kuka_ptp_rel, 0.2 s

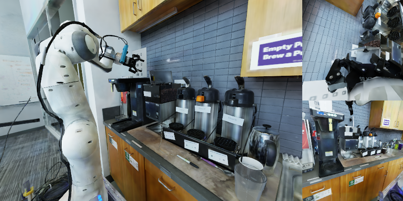R joints -22 -10 59 -99 -64 104 -19, 575 206 575, 74 -61 -30, -41 -5 -91, 87. Camera -146 -493 474, 74 64 -18, 65 -76 -3

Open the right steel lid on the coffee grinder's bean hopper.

END
